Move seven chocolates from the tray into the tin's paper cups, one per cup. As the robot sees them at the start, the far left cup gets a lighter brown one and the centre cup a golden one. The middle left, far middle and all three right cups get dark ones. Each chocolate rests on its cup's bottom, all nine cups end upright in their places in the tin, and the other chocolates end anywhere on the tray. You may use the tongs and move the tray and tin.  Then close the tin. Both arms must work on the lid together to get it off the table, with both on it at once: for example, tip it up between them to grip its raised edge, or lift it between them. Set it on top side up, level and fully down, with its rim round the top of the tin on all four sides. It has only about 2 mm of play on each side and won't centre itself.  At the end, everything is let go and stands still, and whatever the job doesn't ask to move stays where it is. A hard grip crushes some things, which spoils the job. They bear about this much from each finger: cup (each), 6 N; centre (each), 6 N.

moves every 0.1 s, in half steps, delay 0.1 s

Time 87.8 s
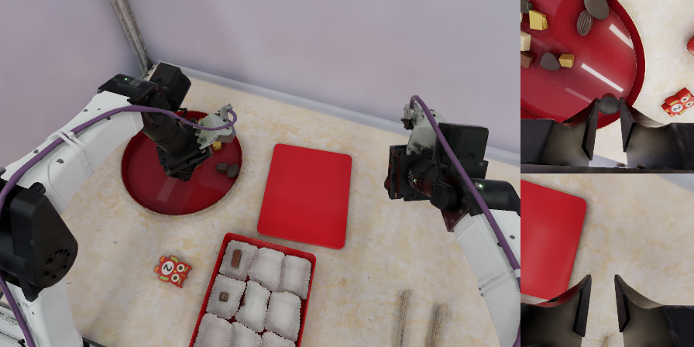C563 R567659323495577564600499508032 L457671331531595502531492405028

L547464442509512483490
L549466443509510483490
L551468441507510483490
L553472427505510483490
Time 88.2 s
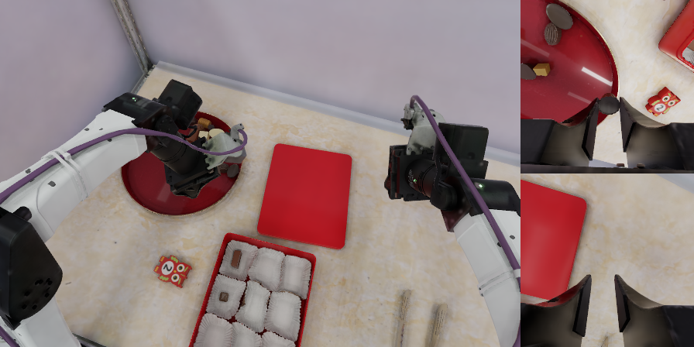C563 R567659323495577564600499508032 L462670321533594500525492403028

L549472441505510483490
L548470438505510483490
L550472439505508483490
L552476425505510483490
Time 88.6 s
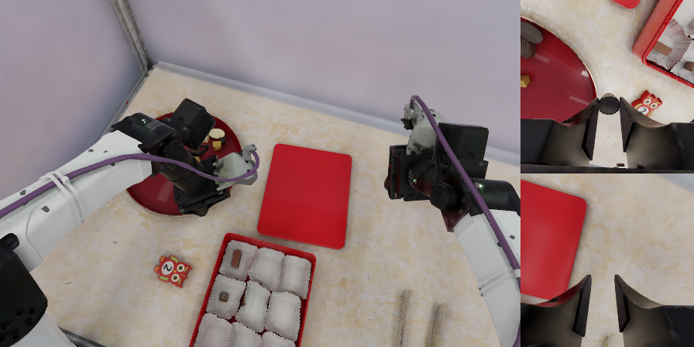C563 R567659323495577564600499508032 L468669310535594498519491402028

L548474436505508483490
L548472438505508483490
L550474439503508482490
L552478425501510482490
